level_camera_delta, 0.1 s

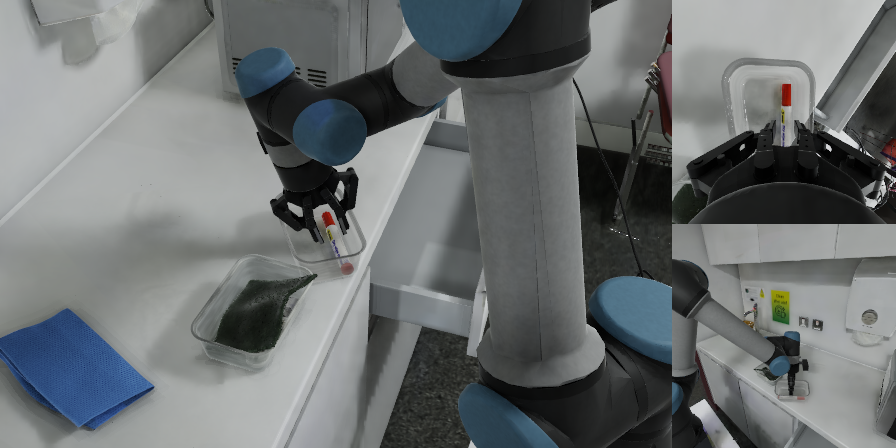R -10 744 895, 28 96 7, 92 -29 24, 30. Camera 786, 0 64 77, 100 0 0

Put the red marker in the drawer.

R506515500499500500499
